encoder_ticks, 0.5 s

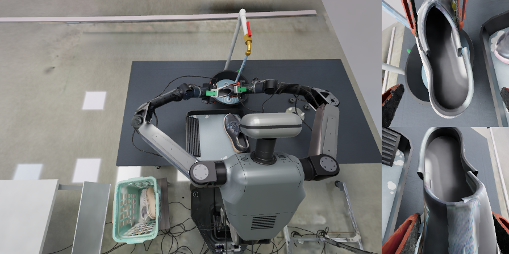R joints 35 146 -71 -19 -34 -24, 509 -1 257, 31 76 -57, 87 2 49, 60. L joints -38 130 -66 -2 36 49, 484 116 274, 29 -74 -61, -85 10 -52, 91. Camera -67 288 1166, 36 -2 -93, -6 -100 0
2447,3707,1235,1837,1661,1779,60,1613,3525,1298,2025,2452,2601,91

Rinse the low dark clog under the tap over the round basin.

2441,3703,1235,1844,1668,1780,21,1613,3525,1298,2025,2452,2601,91
